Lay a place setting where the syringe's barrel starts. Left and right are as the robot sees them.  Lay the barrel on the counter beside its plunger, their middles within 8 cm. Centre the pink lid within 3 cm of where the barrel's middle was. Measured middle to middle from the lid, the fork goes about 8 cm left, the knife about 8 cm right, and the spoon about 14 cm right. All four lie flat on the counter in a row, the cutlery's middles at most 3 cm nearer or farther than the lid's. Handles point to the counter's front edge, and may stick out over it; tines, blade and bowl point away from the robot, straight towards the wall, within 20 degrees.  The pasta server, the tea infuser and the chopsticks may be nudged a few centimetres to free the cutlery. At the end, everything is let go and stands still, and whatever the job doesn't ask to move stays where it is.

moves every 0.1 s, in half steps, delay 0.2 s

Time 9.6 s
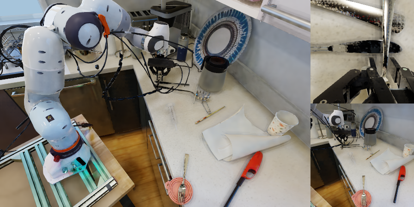C545 R506663468499600499401500516027e433549386

R498492499
R498496500
hold
hold
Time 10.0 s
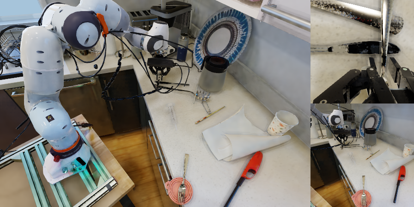C545 R506662467500600500401500516027e432548385

hold
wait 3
R500502502500502500472
R500502502500502500472
R500502502500502500475
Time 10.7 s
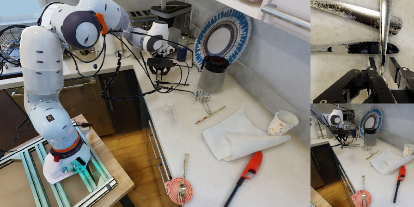C545 R506662467500600500401500516026e432548385

R500502502500502500485
R500502502500502500493
R500502502500502500493
R500502502500502500493
